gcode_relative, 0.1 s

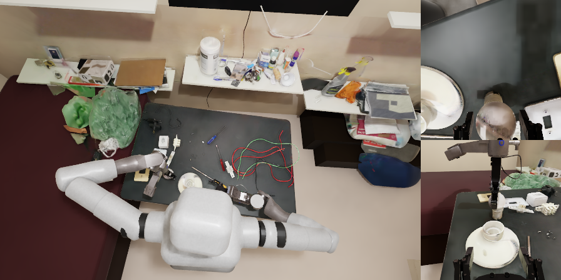R 194 -15 100, 22 95 -21, 97 -23 0, 70. L 259 222 67, -1 0 -100, 34 94 0, 68. Camera 25 -13 1238, 36 1 -93, 6 -100 2

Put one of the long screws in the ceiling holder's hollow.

T1 G91 G1 X0.0 Y0.0 Z0.0 A0.0 B0.0 C0.0 S70.2
T2 G91 G1 X-1.3 Y0.3 Z8.7 A0.0 B0.1 C0.1 S69.9
